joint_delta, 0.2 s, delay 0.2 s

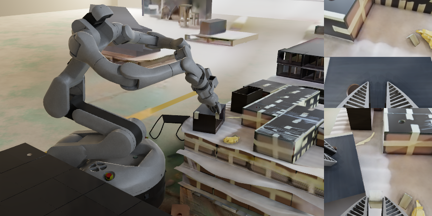R joints 13 -21 -65 -81 38 -54 33, 604 143 152, 21 62 -76, 95 -33 -1, 21. L joints 25 76 30 -121 -122 48 55, 534 296 128, 51 -3 -86, -5 -100 0, 25. Camera 970 -1732 861, -32 88 -34, 94 34 0

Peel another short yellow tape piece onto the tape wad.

R443606610516546326268486 L500500501500499502500501
